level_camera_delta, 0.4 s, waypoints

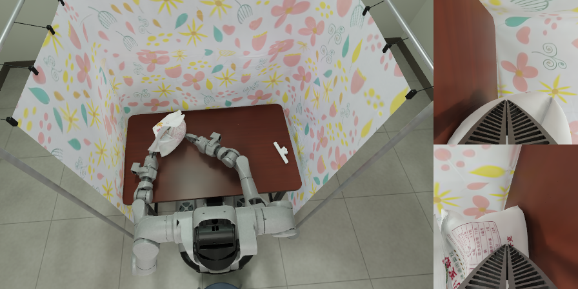R -202 1320 811, -78 26 57, 21 97 -16, 0. L -377 1317 760, 5 12 99, 0 -99 12, 0. Camera 1386, -1 87 49, 100 2 0

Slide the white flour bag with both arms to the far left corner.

R471491512501498501500 L487499504500494500500
